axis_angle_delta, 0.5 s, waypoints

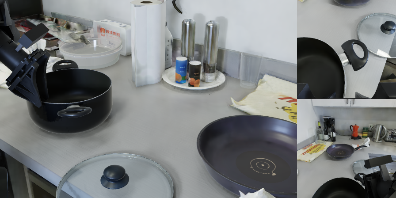R 215 328 116, 63 -34 -70, -50 -87 -3, 39. Camera 195 -514 504, 31 84 -44, 94 -35 0

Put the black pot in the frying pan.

position: 3.5 -1.8 -5.4; rotation: -0.56 0.48 -0.68 4.3; gripper: 4.0
